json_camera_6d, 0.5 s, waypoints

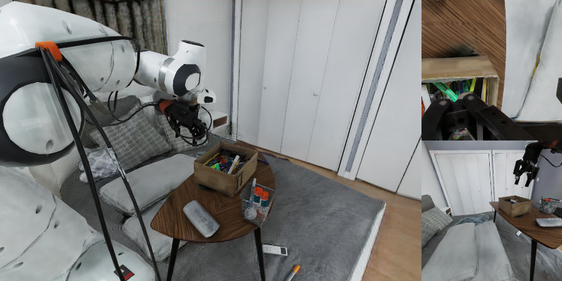R -94 0 803, -12 80 59, -84 -40 36, 76. Camera 590, -3 -90 -44
{"arm": {"position": [-0.094, 0.000, 0.803], "rotation": [-0.520, 0.453, -0.724, -0.845, -0.397, 0.359], "gripper": 0.076}}

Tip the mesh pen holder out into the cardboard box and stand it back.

{"arm": {"position": [-0.018, 0.044, 0.744], "rotation": [-0.799, 0.053, -0.598, -0.468, -0.680, 0.565], "gripper": 0.065}}
